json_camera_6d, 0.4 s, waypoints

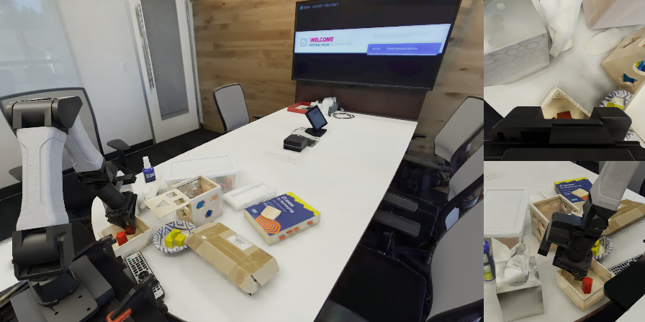R -406 236 844, 22 69 69, 97 -19 -13, 28. Camera 640, -2 -89 -45
{"arm": {"position": [-0.406, 0.236, 0.844], "rotation": [-0.042, -0.704, 0.709, 0.974, -0.186, -0.128], "gripper": 0.028}}

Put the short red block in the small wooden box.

{"arm": {"position": [-0.400, 0.264, 0.853], "rotation": [-0.047, -0.687, 0.725, 0.975, -0.189, -0.115], "gripper": 0.010}}
